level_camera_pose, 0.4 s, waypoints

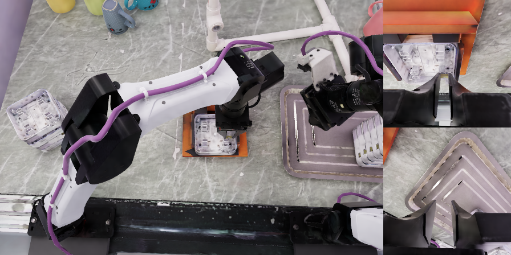R 278 604 244, -23 92 33, 79 -2 62, 30. L 78 653 221, 2 100 8, 100 -2 0, 16. Camera 706, -2 94 34, 100 2 0
R570651311477592533579498562030 L519663305502600508600498500016

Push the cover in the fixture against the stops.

L517664299500600496600500499009
